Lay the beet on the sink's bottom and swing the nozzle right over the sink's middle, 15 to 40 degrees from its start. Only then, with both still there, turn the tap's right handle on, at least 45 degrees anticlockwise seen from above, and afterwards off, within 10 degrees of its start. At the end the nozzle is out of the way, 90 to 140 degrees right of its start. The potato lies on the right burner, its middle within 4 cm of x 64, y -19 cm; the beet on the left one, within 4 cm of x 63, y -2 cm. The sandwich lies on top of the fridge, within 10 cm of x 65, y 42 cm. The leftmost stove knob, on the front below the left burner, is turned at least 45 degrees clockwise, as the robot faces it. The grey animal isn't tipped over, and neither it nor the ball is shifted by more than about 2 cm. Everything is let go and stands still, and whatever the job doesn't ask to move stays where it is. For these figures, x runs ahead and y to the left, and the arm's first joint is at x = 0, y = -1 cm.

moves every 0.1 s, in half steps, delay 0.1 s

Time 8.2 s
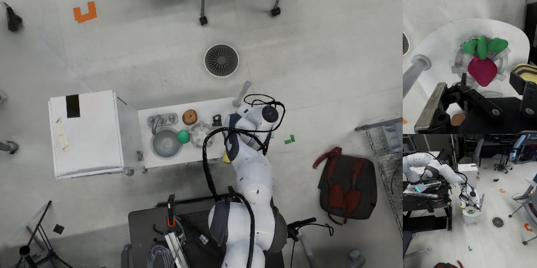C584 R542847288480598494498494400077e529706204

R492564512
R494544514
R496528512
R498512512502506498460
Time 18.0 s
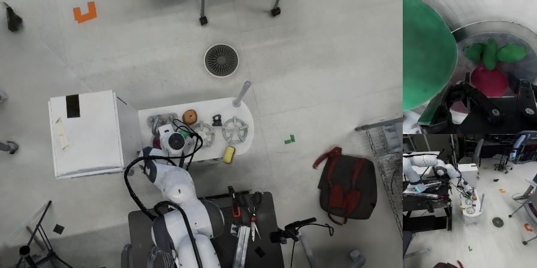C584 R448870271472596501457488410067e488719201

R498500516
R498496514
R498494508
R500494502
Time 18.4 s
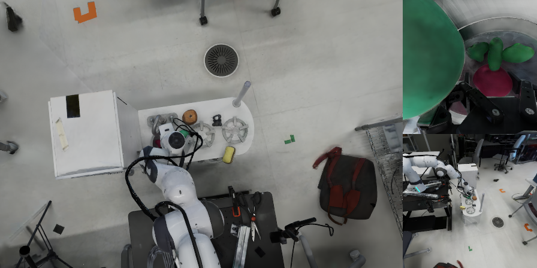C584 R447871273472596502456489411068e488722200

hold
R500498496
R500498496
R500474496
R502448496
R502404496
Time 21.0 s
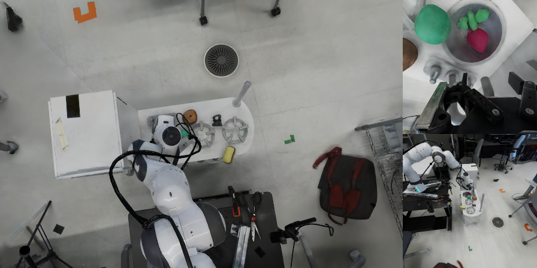C584 R446834279471596507429484432074e486687203

R498504502
R498504502
R498504502
R498504502
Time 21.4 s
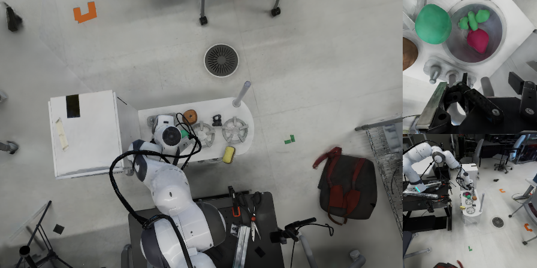C584 R446835279471596507429484431074e486687203

R498504502
R498504502
R498504502
R498504502
R498504502
R498504504
R498502504
R498502504
R498500506
R498500504
R498500504
hold
R498498516500506502500
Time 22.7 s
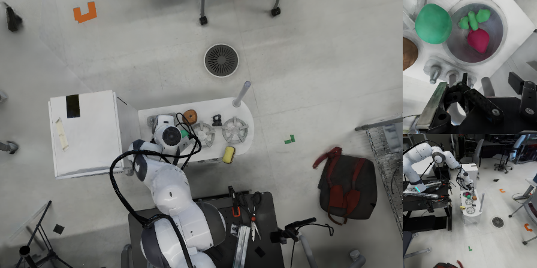C584 R446835280471595508429484431074e486688203

R496494530498514502500
R496490552496524502500
R496486566494532502500
R508488560492536502500
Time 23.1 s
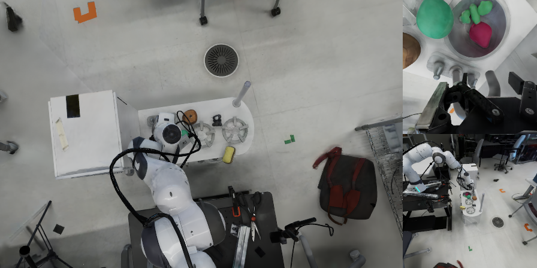C584 R445834285470595510425484436074e486689203

R518492548492536502500
R532498522492532502500
R546502506494530500500
R552502496494526500500
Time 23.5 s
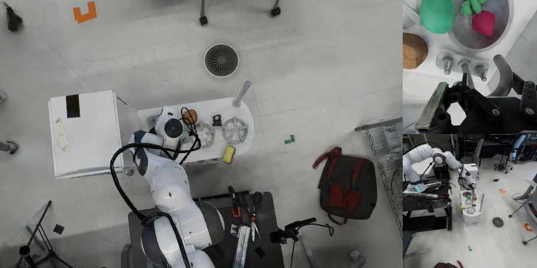C584 R448832291470595513416480450075e486691203

R556500490494524498500
R542482468494518498500
R528460452496512498500
R518424424496510500500
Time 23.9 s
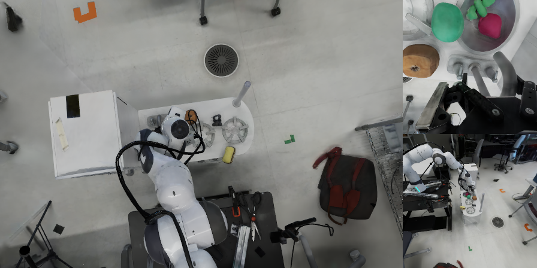C584 R454833291472595515412480457075e488688203

R513392400494508502500
R542406422490514512500
R572430450486518520500
R580458472486516520500
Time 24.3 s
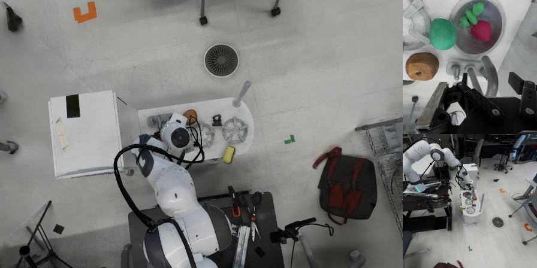C584 R454825285469594516410477463075e491680203

R584490498486520524489
R568512512484522528489
R542516512486518524491
R514532526490516522478
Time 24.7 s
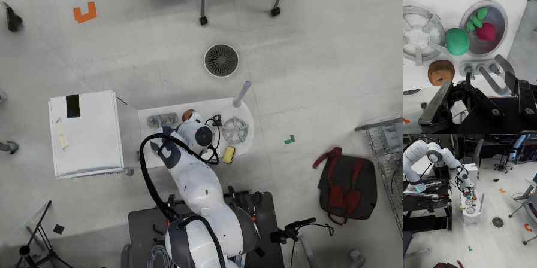C584 R468823286461591515409465476063e504678204

R494542534492516520478
R482548538492514520480
R482546536492514518490
R488536532492512516500
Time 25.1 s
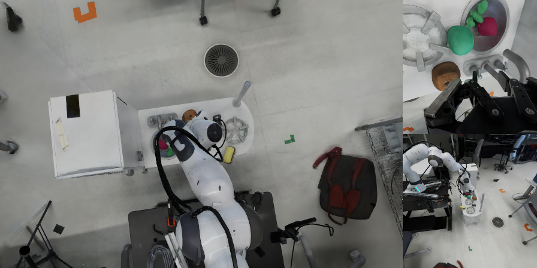C584 R469829291454587515412456484041e509686206

R490528528494510514487
R490520524494510512487
R488516520494508510489
R488514516492508510500
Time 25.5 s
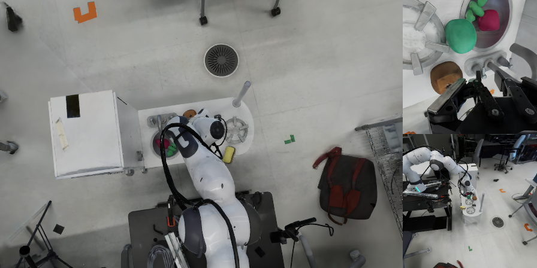C584 R469833294451586516413453487029e510693207

R488512514492506508500
R488514512494506508500
R490514512494506508500
R490510506494506506500
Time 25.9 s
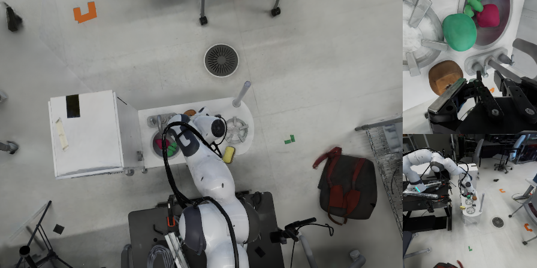C584 R468836296449584517414450490028e510697207

R492504502494504506500
R492500500494502504500
R492496498494502504500
R494496498494502504500
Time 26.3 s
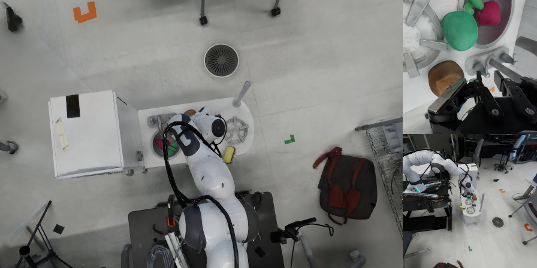C584 R468837297449584518414450490028e510699207

R494496496494502504500
R496498496494502502500
hold
hold
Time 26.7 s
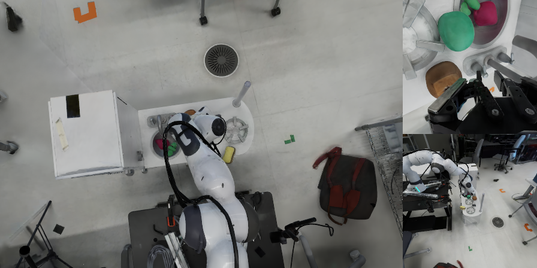C584 R467836297447583517415448493028e510699207

hold
R504502498
R504502498
hold
